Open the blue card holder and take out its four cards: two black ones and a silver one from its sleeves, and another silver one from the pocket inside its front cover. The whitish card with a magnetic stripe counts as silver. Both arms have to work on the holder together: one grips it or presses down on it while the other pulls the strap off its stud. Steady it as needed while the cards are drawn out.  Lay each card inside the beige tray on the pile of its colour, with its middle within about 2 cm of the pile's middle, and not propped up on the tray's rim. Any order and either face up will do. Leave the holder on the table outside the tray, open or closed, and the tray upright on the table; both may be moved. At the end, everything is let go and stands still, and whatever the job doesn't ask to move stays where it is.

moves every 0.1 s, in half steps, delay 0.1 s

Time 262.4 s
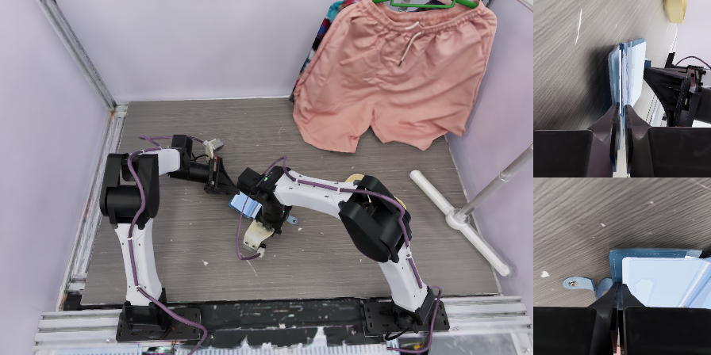C560 R506725344499600500411499546004 L477718363592539502539409485005

R489506505
R488506506500500500508
R487506508500500500507
R488506506500500500505
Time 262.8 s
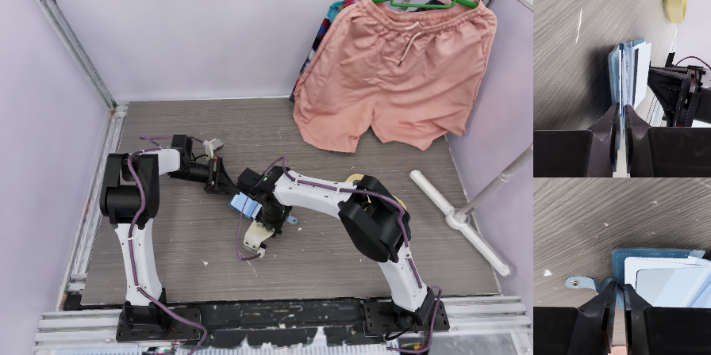C560 R506725344499600500411499546011 L477718363592539502539409485005

R490506503
R492506501
R493506502
R493506502
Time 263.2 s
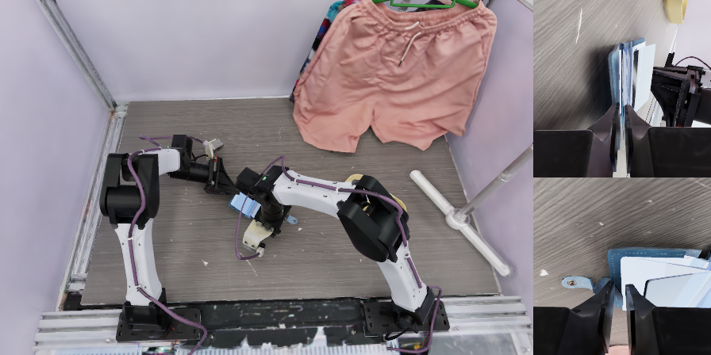C560 R506725344499600501411499546013 L477718363592539502539409485005

R492506501
R492506501
R493506502
R493506502
R492506501
R492506501
R492506501
R493506502
R493496502500500503500
R492488501
R486484505502500507500
R480478507505500511500
R476478509507498515500
R471474513507500518500
R471474513507500518500
R473476510505500516500
R477476508505500514500
